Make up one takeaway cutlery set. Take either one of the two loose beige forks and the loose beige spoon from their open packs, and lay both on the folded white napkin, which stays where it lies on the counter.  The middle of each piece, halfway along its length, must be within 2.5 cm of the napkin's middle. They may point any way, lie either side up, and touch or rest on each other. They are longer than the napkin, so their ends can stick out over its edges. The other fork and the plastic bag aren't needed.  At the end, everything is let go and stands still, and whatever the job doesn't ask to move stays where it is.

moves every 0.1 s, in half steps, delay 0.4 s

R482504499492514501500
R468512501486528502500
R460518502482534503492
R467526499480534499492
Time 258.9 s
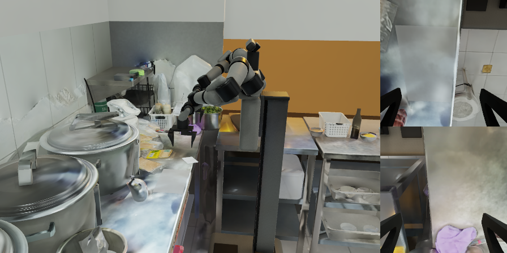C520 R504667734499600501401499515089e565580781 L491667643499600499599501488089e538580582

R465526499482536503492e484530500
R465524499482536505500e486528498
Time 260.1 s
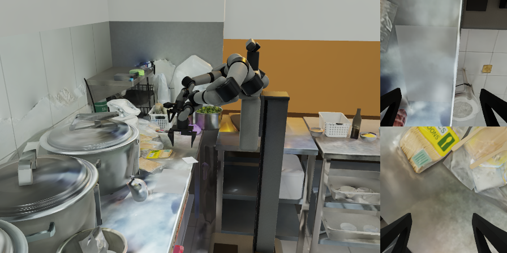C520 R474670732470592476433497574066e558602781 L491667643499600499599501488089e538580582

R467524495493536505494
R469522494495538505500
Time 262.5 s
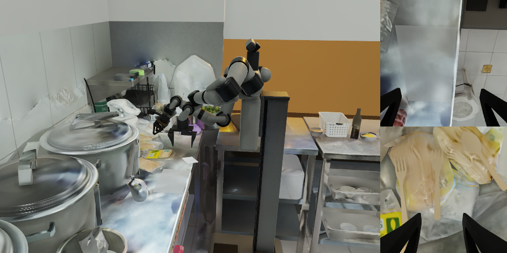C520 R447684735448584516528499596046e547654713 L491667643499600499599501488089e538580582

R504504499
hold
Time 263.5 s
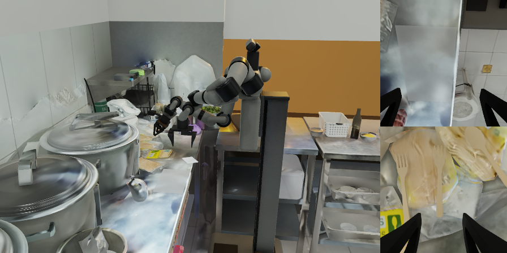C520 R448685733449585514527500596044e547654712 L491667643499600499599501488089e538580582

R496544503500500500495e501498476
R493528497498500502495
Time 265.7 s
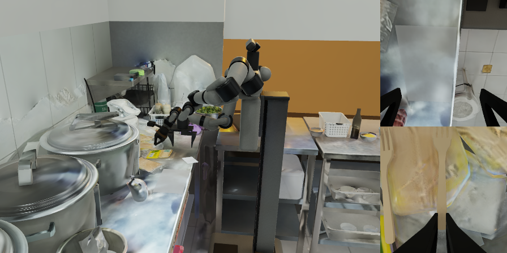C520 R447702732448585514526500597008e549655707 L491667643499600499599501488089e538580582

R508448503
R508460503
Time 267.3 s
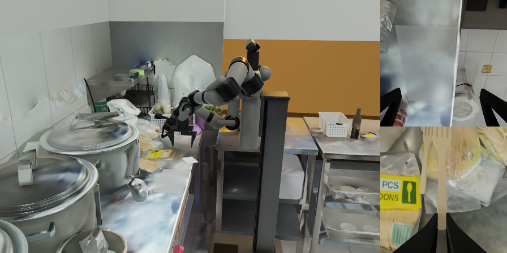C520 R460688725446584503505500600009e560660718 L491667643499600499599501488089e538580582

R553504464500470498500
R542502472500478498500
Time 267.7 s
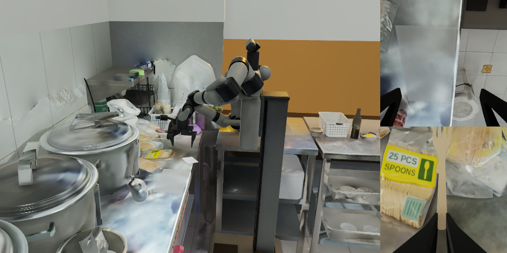C520 R468688719447584495488499599009e568661727 L491667643499600499599501488089e538580582

R542504472500476500500
R545508475502478498500
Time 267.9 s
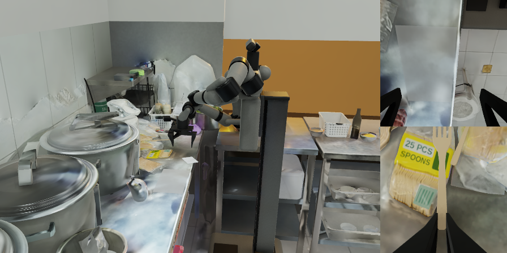C520 R473688716448585489479499598009e572661732 L491667643499600499599501488089e538580582

R553500464500470500500
R540500472498476500500e514474559
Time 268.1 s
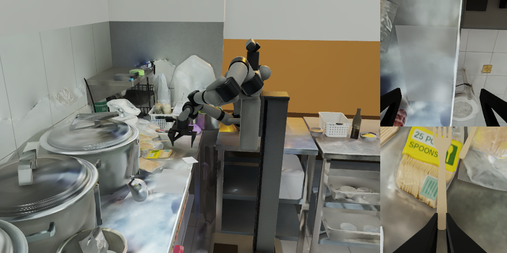C520 R477688713449585485471499596009e575660736 L491667643499600499599501488089e538580582

R540504482504478499500
R546496471502470502500
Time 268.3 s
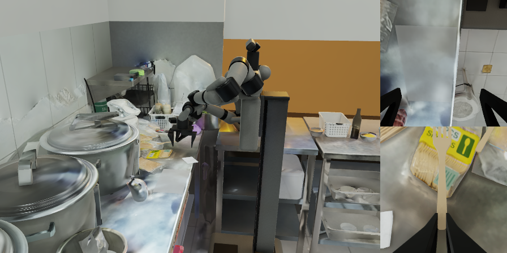C520 R481689711451585481463499593009e578659741 L491667643499600499599501488089e538580582

R538502484504478499500
R535504491506480501500
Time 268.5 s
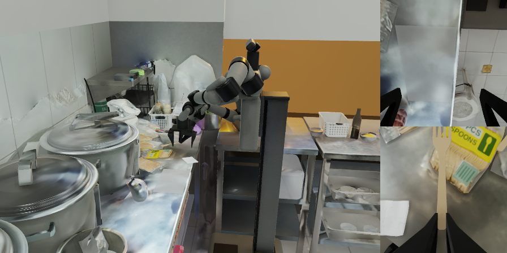C520 R487689706454585475453501588009e580657747 L491667643499600499599501488089e538580582

R546498471502470502500
R540500482502478500500
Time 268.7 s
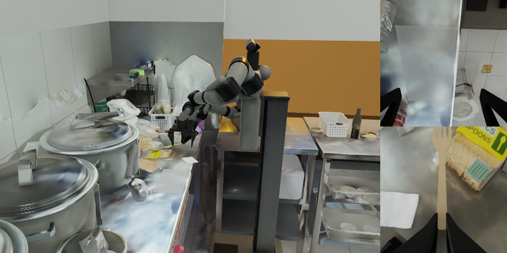C520 R491688702456585470446501584009e580652754 L491667643499600499599501488089e538580582

R529504490502480502500
R540510472500472502500
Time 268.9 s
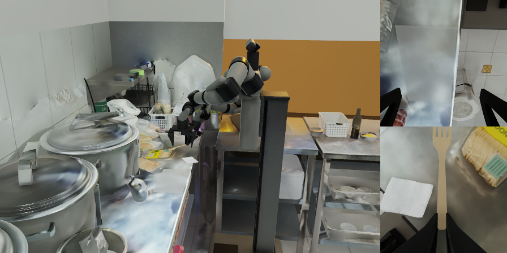C520 R495689700459585468439500579009e579646762 L491667643499600499599501488089e538580582

R539512478502478500500
R515524494502490502500e484470514
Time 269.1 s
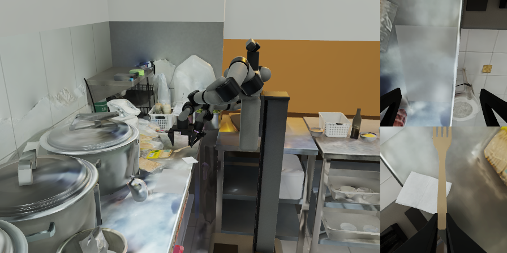C520 R501689697463586464431501572009e577640767 L491667643499600499599501488089e538580582

R503534495500494502500e481476511
R508540503502494500500
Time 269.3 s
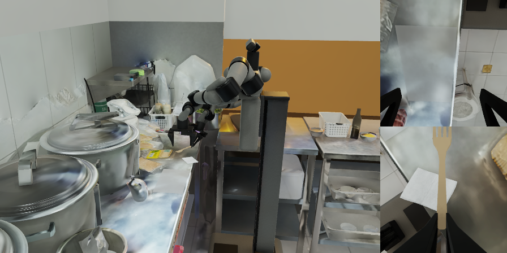C520 R504690694465585461425500567009e576637770 L491667643499600499599501488089e538580582

R504528499
R504522497
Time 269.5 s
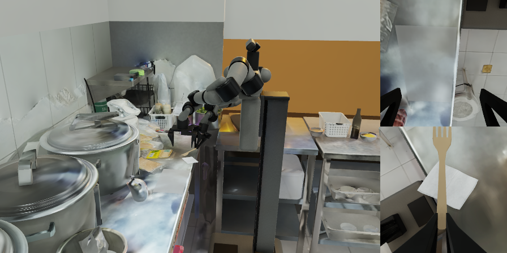C520 R508691692469586459421501562009e576634771 L491667643499600499599501488089e538580582

R500522498e488494500
R502520498e484490500
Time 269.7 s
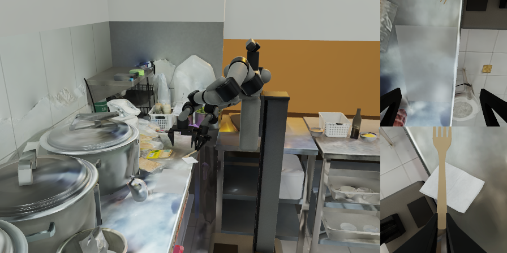C520 R509695691469585458419500559009e574632773 L491667643499600499599501488089e538580582

R494512501
R490506501
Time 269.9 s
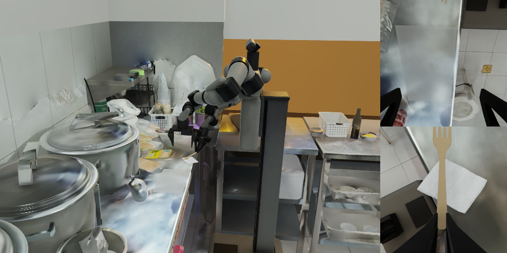C520 R509697691469585458419499558009e574631773 L491667643499600499599501488089e538580582

R496508499
R498510498
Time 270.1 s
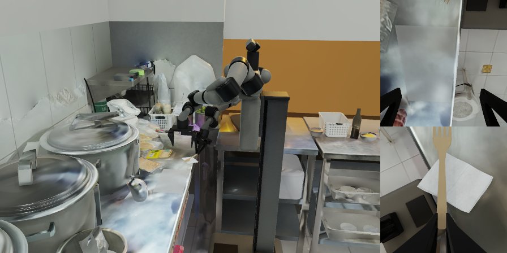C520 R511700691470586458418500558009e573631773 L491667643499600499599501488089e538580582

R496512499
R498508498
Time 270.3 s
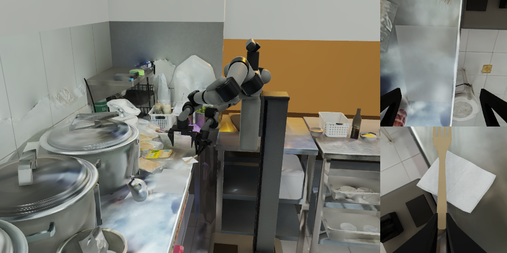C520 R510701691470586458418500558009e572630773 L491667643499600499599501488089e538580582

R499504496e490494501
R499500496e490494501
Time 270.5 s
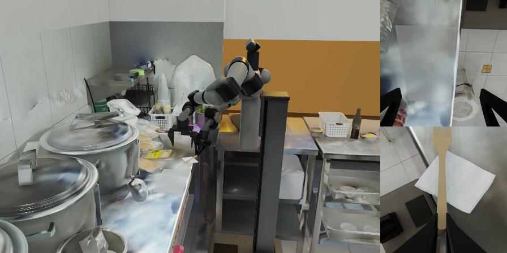C520 R510702691470585458418500558009e572630773 L491667643499600499599501488089e538580582

R494498501
R492496501
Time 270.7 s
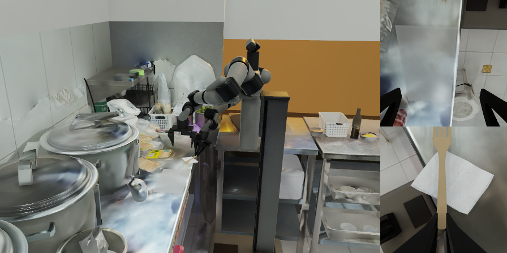C520 R509703692469585458419499558009e572631772 L491667643499600499599501488089e538580582

R496498499
hold
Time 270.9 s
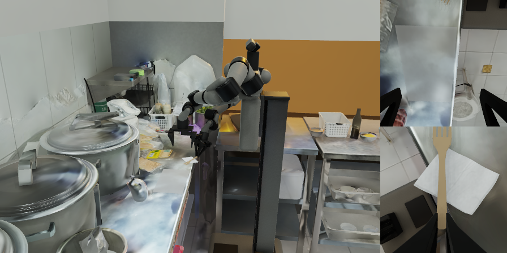C520 R510704691470586458418500558009e572630772 L491667643499600499599501488089e538580582

hold
hold
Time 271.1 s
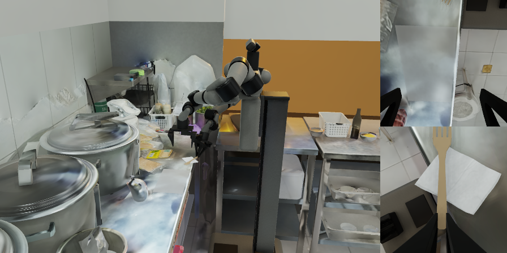C520 R510704691470586458418500558009e571630772 L491667643499600499599501488089e538580582

hold
hold
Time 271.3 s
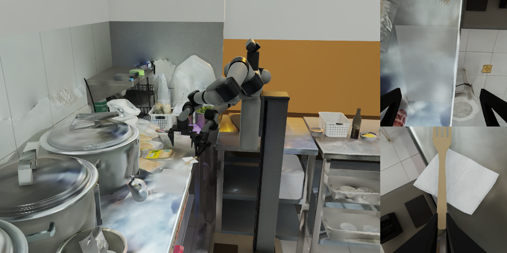C520 R510704691470585458418500558009e571630772 L491667643499600499599501488089e538580582

R500500500500500500514
R498500500500500500514
R500500500500500500509
hold
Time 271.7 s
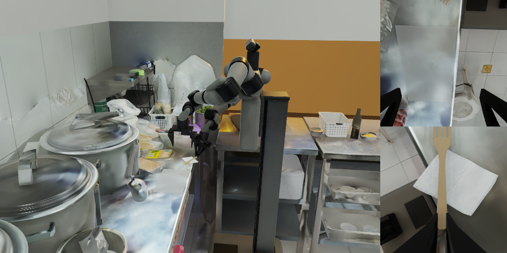C520 R510703691469585458418499558009e571630772 L491667643499600499599501488089e538580582

hold
hold
